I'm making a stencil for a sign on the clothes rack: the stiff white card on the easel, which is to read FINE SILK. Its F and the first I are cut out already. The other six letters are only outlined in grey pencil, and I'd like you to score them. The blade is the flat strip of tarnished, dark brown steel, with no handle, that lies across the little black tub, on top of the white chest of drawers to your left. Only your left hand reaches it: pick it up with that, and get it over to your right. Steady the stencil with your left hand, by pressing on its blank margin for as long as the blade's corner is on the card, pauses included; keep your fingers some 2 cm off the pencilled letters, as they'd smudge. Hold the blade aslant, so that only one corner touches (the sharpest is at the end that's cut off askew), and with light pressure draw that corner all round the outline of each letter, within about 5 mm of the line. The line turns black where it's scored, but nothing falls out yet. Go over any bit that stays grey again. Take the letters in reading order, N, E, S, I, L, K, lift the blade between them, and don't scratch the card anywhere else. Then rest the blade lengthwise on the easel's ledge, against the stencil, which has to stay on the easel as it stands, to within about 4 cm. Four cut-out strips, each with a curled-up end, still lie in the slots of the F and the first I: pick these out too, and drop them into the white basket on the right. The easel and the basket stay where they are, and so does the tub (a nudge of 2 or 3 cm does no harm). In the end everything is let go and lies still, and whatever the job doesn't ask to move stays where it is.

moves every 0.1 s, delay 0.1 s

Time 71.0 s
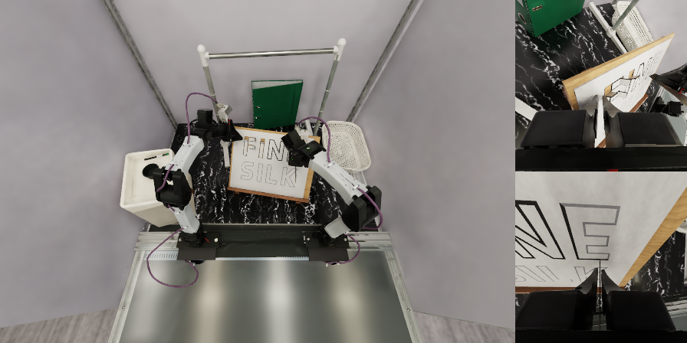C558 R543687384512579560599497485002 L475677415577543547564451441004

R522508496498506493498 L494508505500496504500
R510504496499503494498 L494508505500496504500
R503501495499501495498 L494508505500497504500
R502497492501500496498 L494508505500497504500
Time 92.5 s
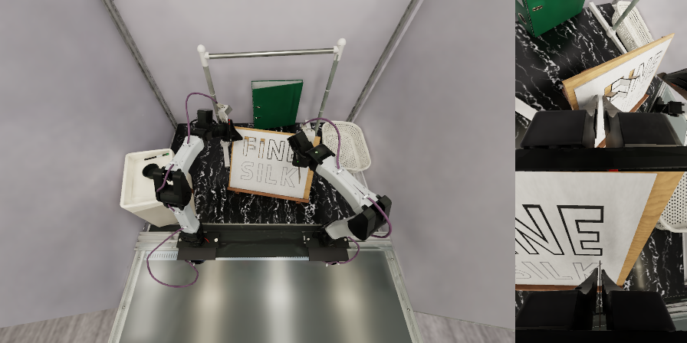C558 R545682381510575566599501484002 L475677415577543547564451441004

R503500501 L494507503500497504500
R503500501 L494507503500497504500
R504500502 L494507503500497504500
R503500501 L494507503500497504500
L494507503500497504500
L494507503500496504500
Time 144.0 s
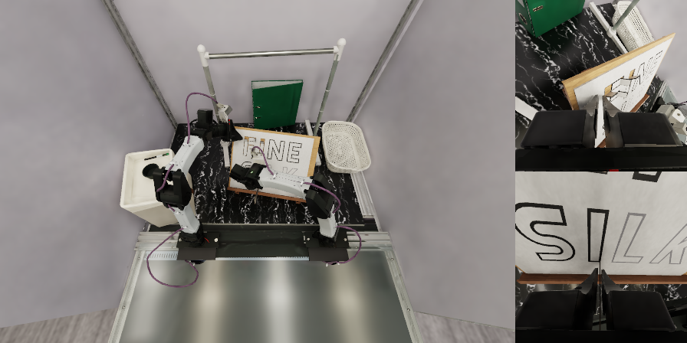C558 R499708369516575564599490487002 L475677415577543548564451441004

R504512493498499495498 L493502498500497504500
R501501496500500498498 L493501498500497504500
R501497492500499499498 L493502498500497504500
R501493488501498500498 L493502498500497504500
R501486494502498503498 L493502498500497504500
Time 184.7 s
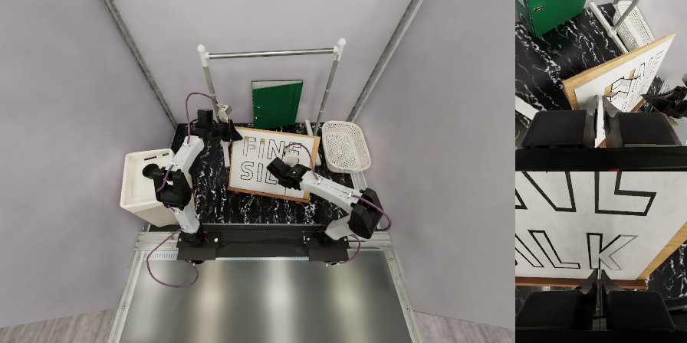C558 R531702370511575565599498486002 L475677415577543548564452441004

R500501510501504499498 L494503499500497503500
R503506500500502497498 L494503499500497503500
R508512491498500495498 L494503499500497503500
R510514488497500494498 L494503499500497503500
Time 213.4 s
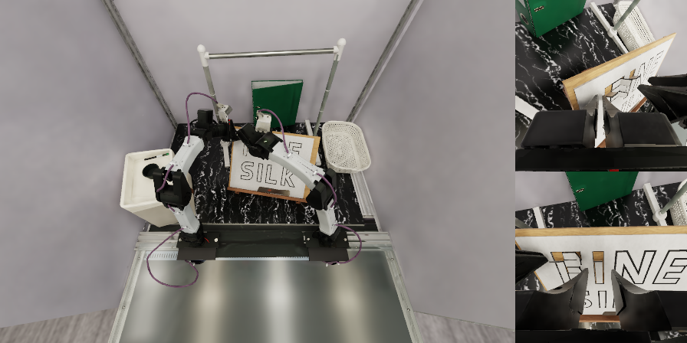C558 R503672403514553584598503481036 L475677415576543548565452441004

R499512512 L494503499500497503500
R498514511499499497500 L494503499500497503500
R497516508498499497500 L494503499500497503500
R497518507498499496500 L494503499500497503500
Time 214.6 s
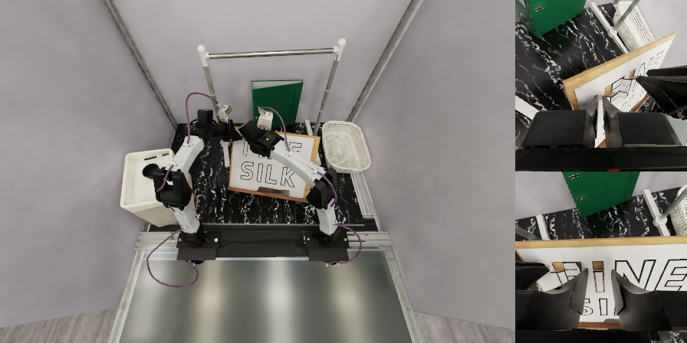C558 R504671407514551585598505481036 L475677415576543548565452441004

R498513502498499498500 L494503499500497503500
R499505501 L494502499500497503500
L494503499500497503500
R500495500 L494503499500497503500
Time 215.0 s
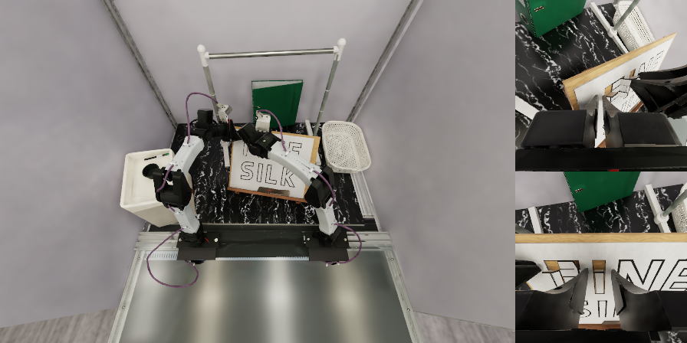C558 R503676408515553584598501482036 L475677415576543548565452441004

R500496500 L494503499500497503500
R500496499 L494502499500497503500
R500496499 L494502499500497503500
R501496499 L494503499500497503500
R501496500 L494502499500497503500
R501496500 L494502499500497503500
R500497499 L494502499500497503500
R500497499 L494503499500497503500
R501497499 L494503499500497503500
R501497500 L494502499500497503500
R501497500 L494502499500497503500
R500497499 L494502499500497503500
R500497499 L494503499500497503500
R500497499 L494503499500497503500
R501497500 L494502499500497503500
R501497500500500500495 L494502499500497503500
R501497500500500500495 L494503499500497503500
R500497499500500500495 L494502499500497503500
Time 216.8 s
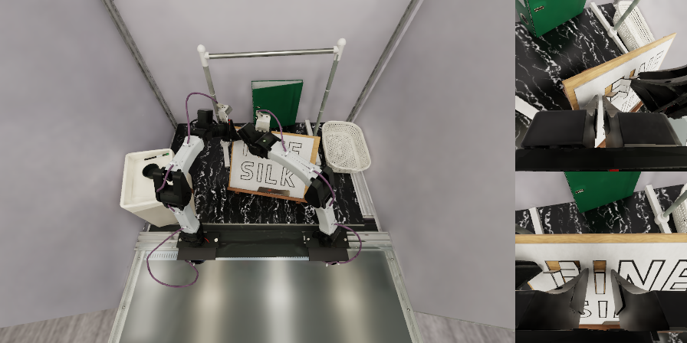C558 R503676408515553584598501482033 L475677415576543548565452441004

R500497499500500500495 L494503499500497503500
R500497500500500500495 L494502499500497503500
R501498500500500500495 L494502499500497503500
R501500500500500500495 L494503499500497503500
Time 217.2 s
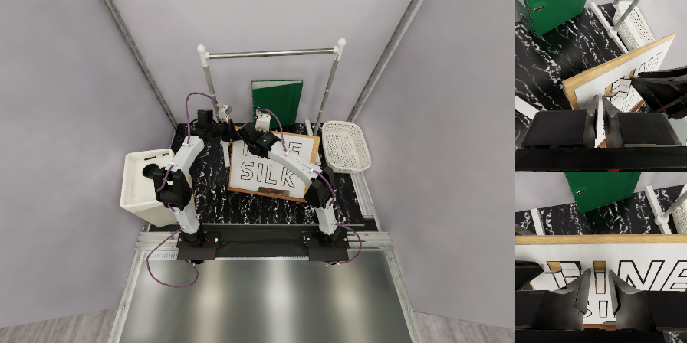C558 R503675408515552584598502482026 L475677415576543548565452441004

R501502499499500499495 L494503499500497503500
R501502499499500499495 L494503499500497503500
R501502499499500499495 L494503499500497503500
R500501500500500500495 L494503499500497503500
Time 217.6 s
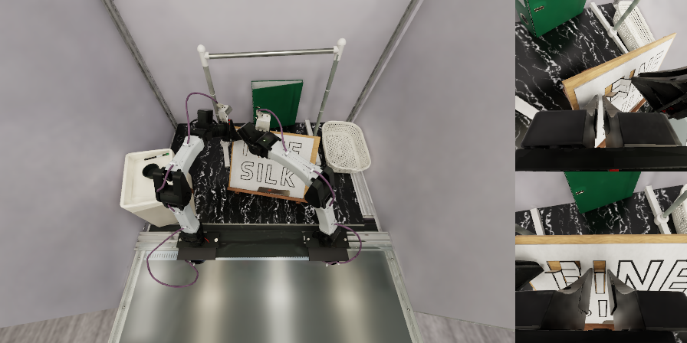C558 R503675408515552584598501482020 L475677415576543548565452441004

R499501500500500500495 L494502499500497503500
R499501501500500500495 L494502499500497503500
R500500501500500500495 L494503499500497503500
R500501501500500500495 L494503499500497503500
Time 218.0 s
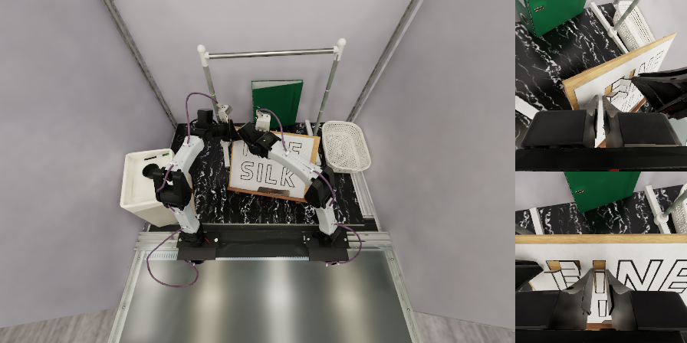C558 R503675408515553584598501482016 L475677415576543548565452441004

R500501500500500500508 L494503499500497503500
R500501500 L494502499500497503500
R499501500 L494503499500497503500
R500501500 L494502499500497503500
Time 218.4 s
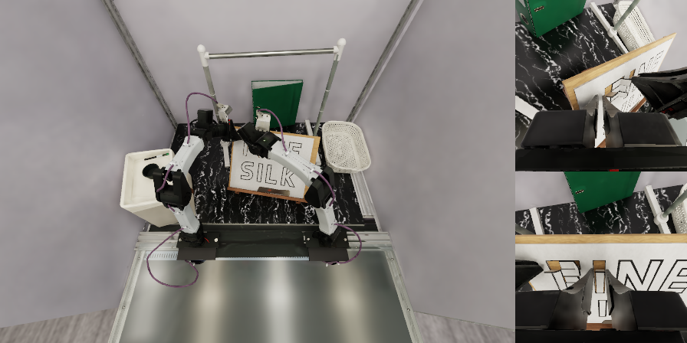C558 R503675408515553584598501482016 L475677415576543548565452441004

R500500500 L494503499500497503500
R500501501 L494503499500497503500
L494503499500497503500
L494503499500497503500
R499495501501500501500 L494503499500497503500
R499491501502500502500 L494503499500497503500
R500483500503500504500 L494503499500497503500
R501476499505500505500 L494503499500497503500
R502470498506500506500 L494503499500497503500
R503466496506500507500 L494503499500497503500
R504464495506500507500 L494503499500497503500
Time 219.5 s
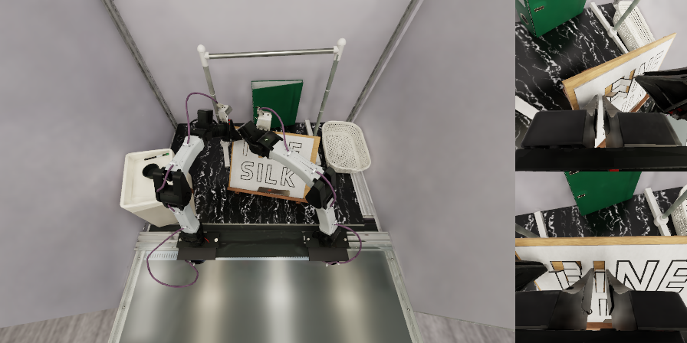C558 R504671407513551585598504482016 L475677415576543548565452441004

R505465495506500507500 L494503499500497503500
R522469484504500505500 L494503499500497503500
R539472474503500503500 L494503499500497503500
R556486467499497500500 L494503499500497503500
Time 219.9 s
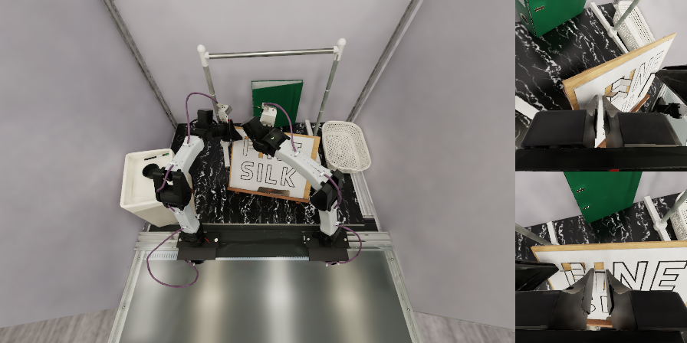C558 R507662405511547587598511482016 L475677415576543548565452441004

R562497467497494498500 L494503499500497503500
R561511471495491497500 L494503499500497503500
R556522474493489496500 L494503499500497503500
R551529475492487495500 L494503499500497503500
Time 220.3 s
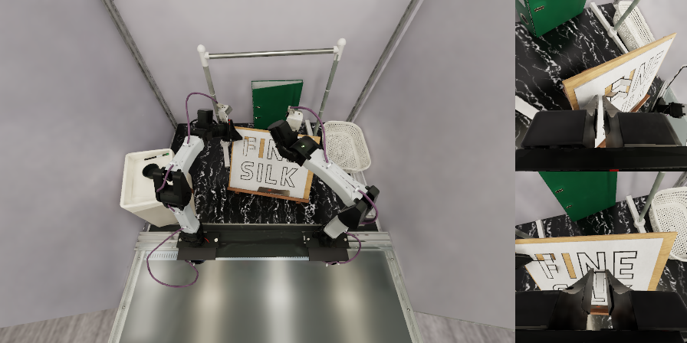C558 R530658393510549587598510483016 L475677415576543548565452441004

R550529476493486495500 L494503499500497503500
R550528476493485496500 L494503499500497503500
R550526477494485496500 L494503499500497503500
R551526484493484496500 L494503499500497503500
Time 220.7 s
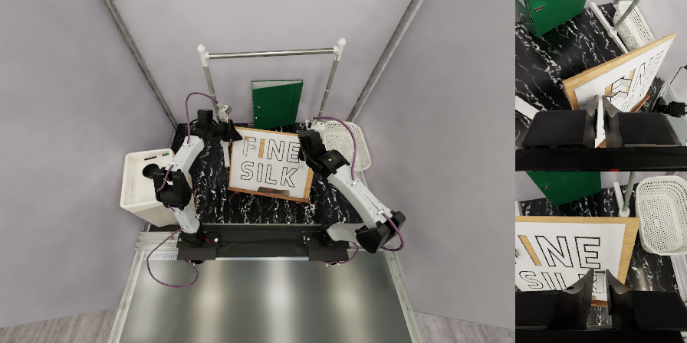C558 R551666384507555583599506488016 L475677415576543548565452441004

R550528490493482495500 L494503499500497503500
R551531504492485496500 L494503499500497503500
R549533515491488497500 L494503499500497503500
R544531531492493499500 L494503499500497503500
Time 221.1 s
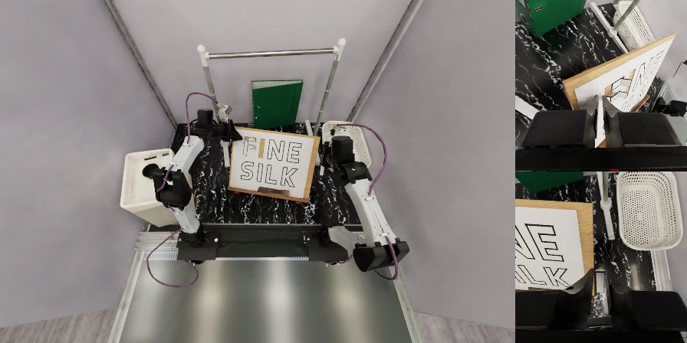C558 R575672379507560580599503489016 L475677415576543548565452441004

R540530544493497500500 L494503499500497503500
R537527555494500501500 L494503499500497503500
R537520563497503501500 L494503499500497503500
R538509568501506501500 L494503499500497503500
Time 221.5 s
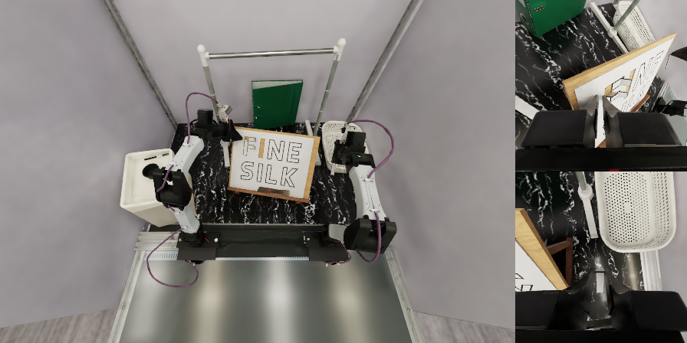C558 R591683388511570571599501484016 L475677415576543548565452441004

R540507570502508500500 L494503499500497503500
R542512568500510500500 L494503499500497503500
R545518565499513501500 L494503499500497503500
R547528558499511501500 L494503499500497503500
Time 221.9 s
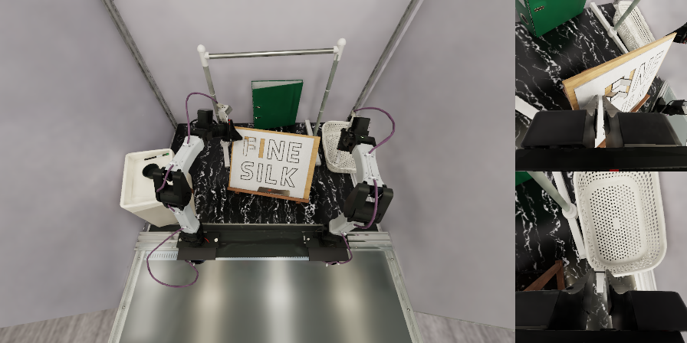C558 R603687407516572568597501476016 L475677415576543548565452441004

R548535551500508500500 L494503499500497503500
R541538536501504500500 L494503499500497503500
R534536527 L494503499500497503500
R523527520503499499500 L494503499500497503500
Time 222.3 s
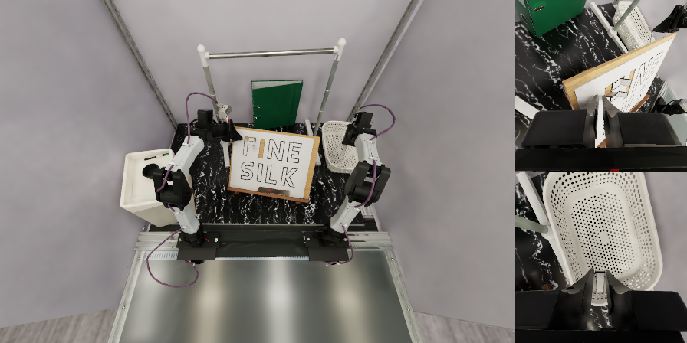C558 R618698420522575563594501466016 L475677415576543548565452441004

R516522518504497499500 L494503499500497503500
R509520516503496499500 L494503499500497503500
R506522513502496500500 L494503499500497503500
R502521509500496501500 L494503499500497503500
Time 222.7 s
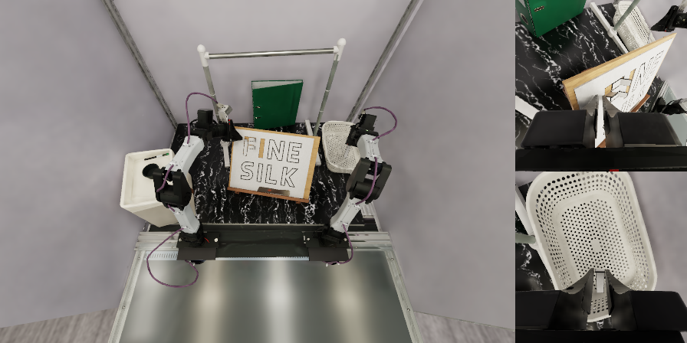C558 R624701423525572565593500464016 L475677415576543548565452441004

R499520507499497501500 L494503499500497503500
R497518505499497501500 L494503499500497503500
R497516505499497501500 L494503499500497503500
R497516505499497501500 L494503499500497503500
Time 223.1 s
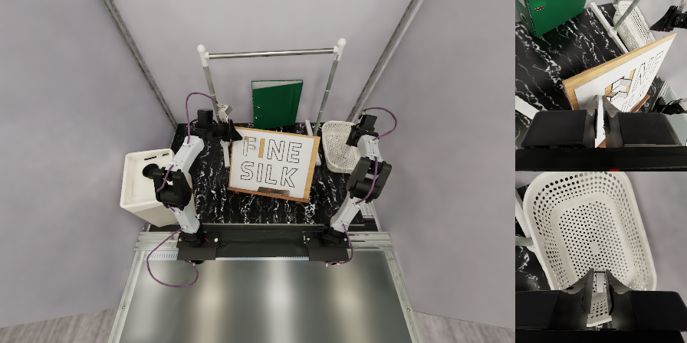C558 R625702424525571565593500464016 L475677415576543548565452441004

R497517504499497502500 L494503499500497503500
R497516503499497502500 L494503499500497503500
R497512502499498501500 L494503499500497503500
R498504502 L494503499500497503500
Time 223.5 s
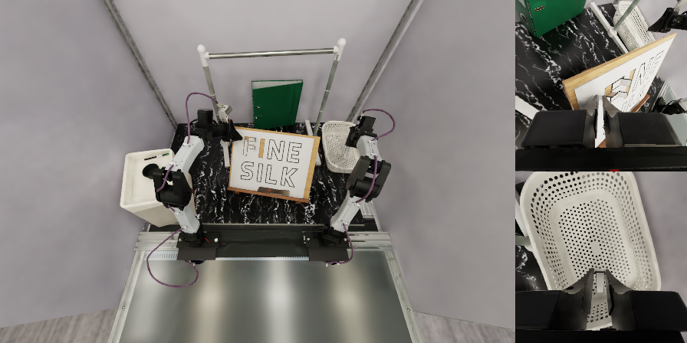C558 R625706424523573565594501466016 L475677415576543548565452441004

R500498502 L494503499500497503500
R500496502 L494503499500497503500
R499497501 L494503499500497503500
R499498500 L494503499500497503500
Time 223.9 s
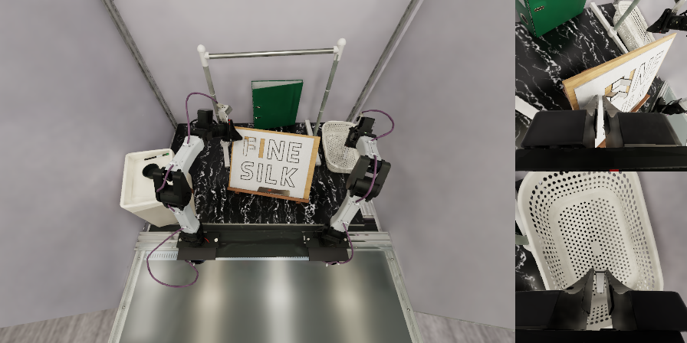C558 R624707425523572565594501466016 L475677415576543548565452441004

R499498500 L494503499500497503500
R499498500 L494503499500497503500
R499498500 L494503499500497503500
R499498500 L494503499500497503500
R499498500 L494503499500497503500
R499498500 L494503499500497503500
R499498500 L494503499500497503500
L494503499500497503500
R500498500 L494503499500497503500
R500498500 L494503499500497503500
L494503499500497503500
L494503499500497503500
R501498499500500500514 L494503499500497503500
R501498499500500500512 L494503499500497503500
R501498499500500500509 L494503499500497503500
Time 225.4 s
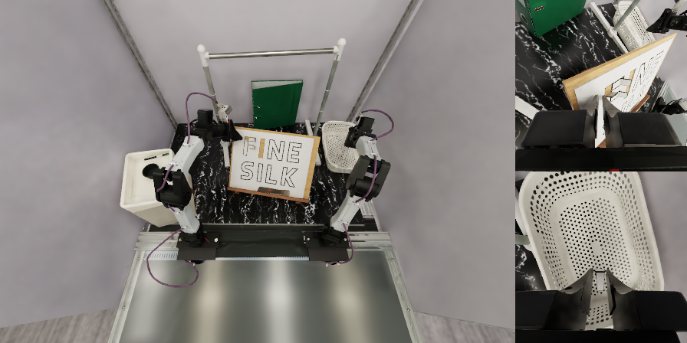C558 R624707425522572565594501467024 L475677415576543548565452441004

R501498499 L494503499500497503500
L494503499500497503500
L494503499500497503500
R496495494500499500500 L494503499500497503500
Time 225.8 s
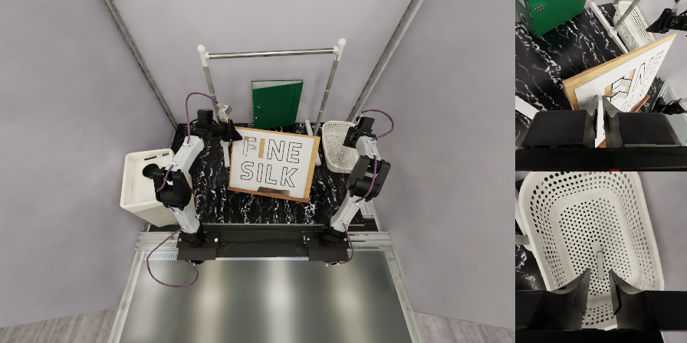C558 R624707425522572565594501467028 L475677415576543548565452441004

R490492489501498500500 L494503499500497503500
R481487479502496500500 L494503499500497503500
R473484472502494500500 L494503499500497503500
R462478465503491500500 L494503499500497503500
R456474462504489500500 L494503499500497503500
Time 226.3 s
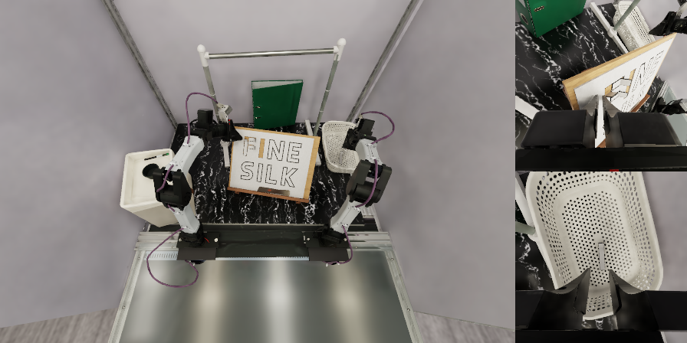C558 R620703418521572566595501468028 L475677415576543548565452441004

R452475456504487500500 L494503499500497503500
R450476454504487500500 L494503499500497503500
R450479453503487500500 L494503499500497503500
R450483452501487501500 L494503499500497503500
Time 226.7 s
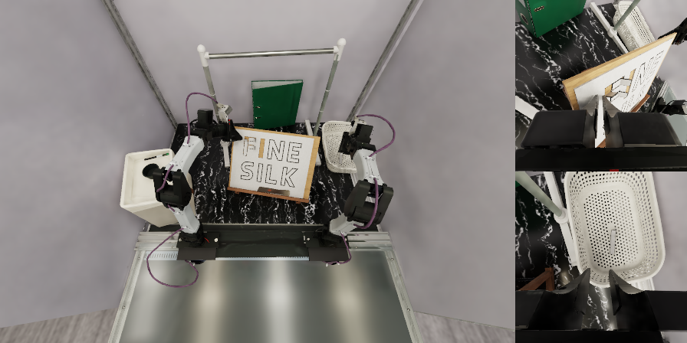C558 R606691405515566573598501479028 L475677415576543548565452441004

R451486451500487501500 L494503499500497503500
R451488450499488501500 L494503499500497503500
R449490452498488501500 L494503499500497503500
R446491455497488501500 L494503499500497503500
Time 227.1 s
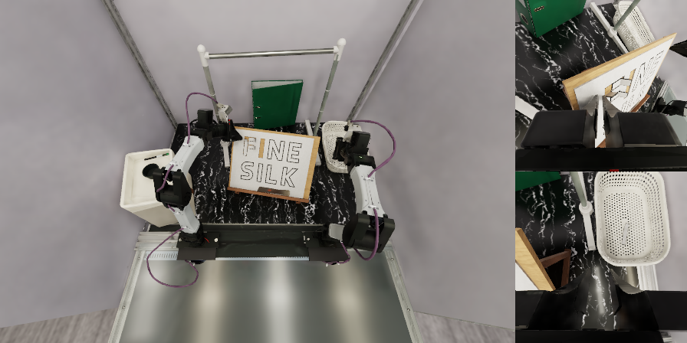C558 R591680391507560579600501491028 L475677415576543548565452441004

R443493463496489502500 L494503499500497503500
R442497469495491503500 L494503499500497503500
R441499481494496506500 L494503499500497503500
R441495491495500508500 L494503499500497503500
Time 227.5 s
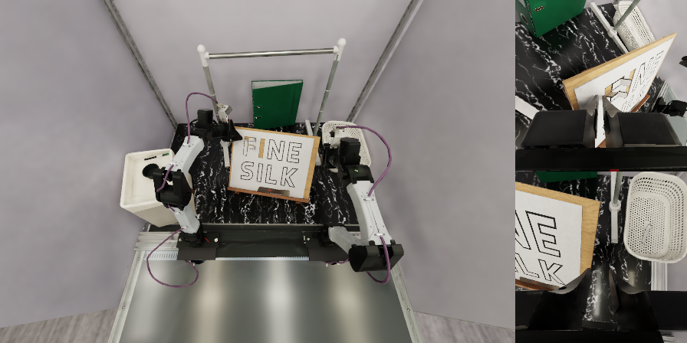C558 R570674379491558581600502509028 L475677415576543548565452441004

R441490504497503510500 L494503499500497503500
R441489513498505511500 L494503499500497503500
R442492520497506511500 L494503499500497503500
R441493524498506511500 L494503499500497503500
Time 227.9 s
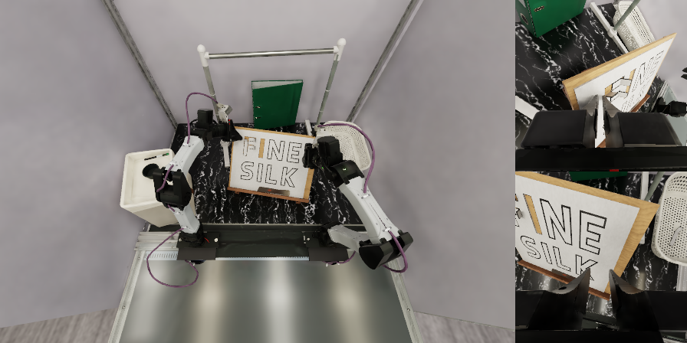C558 R549670378480559578598511517028 L475677415576543548565452441004

R439490526499506512500 L494503499500497503500
R438488527501506512500 L494503499500497503500
R436486530502505513500 L494503499500497503500
R435485531503504514500 L494503499500497503500
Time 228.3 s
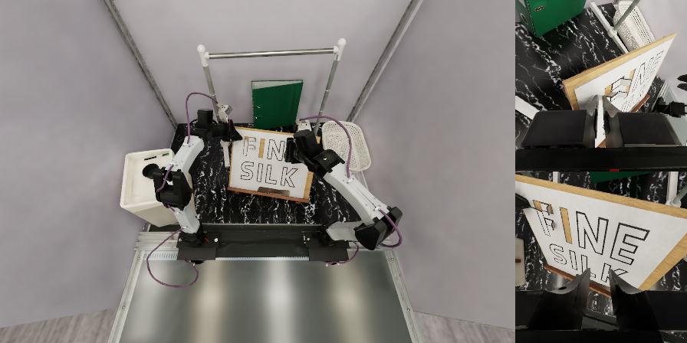C558 R529668383474560576596520517028 L475677415576543548565452441004

R437488533502504514500 L494503499500497503500
R439491533502503514500 L494503499500497503500
R450495531502503510500 L494503499500497503500
R460499529502504507500 L494503499500497503500
